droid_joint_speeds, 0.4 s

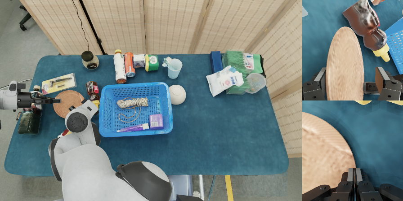R joints 68 55 -9 -91 36 177 19, 441 403 21, 31 43 -85, -49 -69 -53, 1. L joints 60 39 -16 -106 -42 109 39, 489 513 83, 30 -77 -56, -33 -63 70, 55. Camera 228 -14 834, 38 5 -92, 10 -99 -1

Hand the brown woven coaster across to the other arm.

[0.03, -0.13, -0.03, -0.12, -0.01, -0.02, 0.01, 1.00, 0.06, 0.03, -0.02, 0.07, 0.00, -0.26, 0.03, 0.71]
